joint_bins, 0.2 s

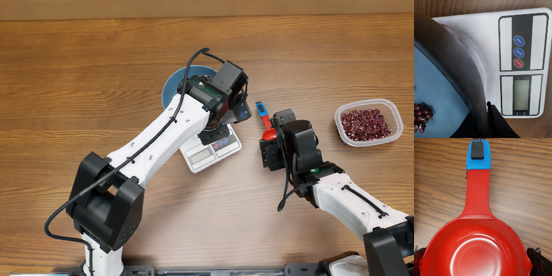R joints 18 85 31 2 1 2, 330 -150 60, 61 17 -77, 27 -96 0, 64. L joints -36 115 95 -61 -8 32, 354 22 117, 20 3 -98, -91 -38 -20, 4. Camera 40 11 904, 34 1 -94, -1 -100 -2

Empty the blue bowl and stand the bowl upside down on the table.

127 126 126 128 128 128 68 128 128 128 128 128 128 0
